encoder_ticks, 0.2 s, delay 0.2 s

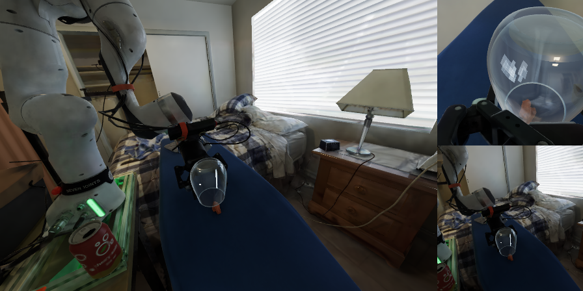R joints 44 9 -59 -156 -92 127 -19, 330 -286 46, -2 -89 -46, -100 3 -2, 82. Camera 240 -562 289, 38 84 -38, 89 -45 -11
2546,2148,1373,274,1005,3497,1828,82

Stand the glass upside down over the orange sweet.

2519,2236,1389,302,1002,3566,1866,42
